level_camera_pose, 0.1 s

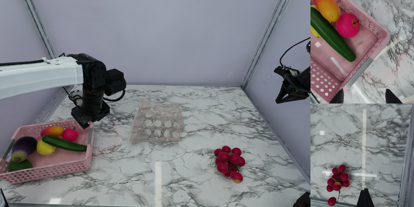R 445 336 422, -20 95 23, 98 20 0, 0. L -229 420 382, -34 93 16, 60 8 80, 56. Camera 574, 1 65 76, 100 -2 0
R611584356480595523598520500000 L443605346466593516560508580056

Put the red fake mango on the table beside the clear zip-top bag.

L427604348449584515555519582057
